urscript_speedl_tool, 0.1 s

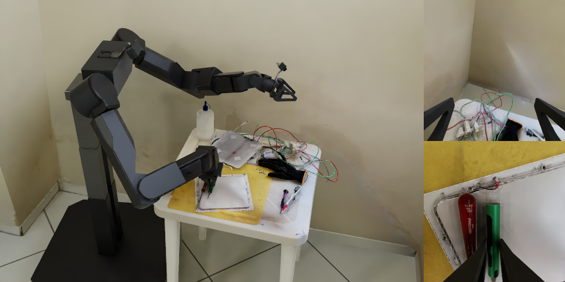R 1 1201 1460, 13 98 17, 97 -9 -22, 16. L 329 929 1688, 92 33 -19, -10 -26 -96, 99. Camera 1232, 0 56 83, 100 0 0

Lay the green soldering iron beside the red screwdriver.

speedl(in_tool([0.002, 0.005, 0.021, -0.01, 0.04, 0.04]), a=5) # right
rq_move(255) # right
speedl(in_tool([0.000, 0.000, 0.000, 0.00, 0.00, 0.00]), a=5) # left
rq_move(2) # left
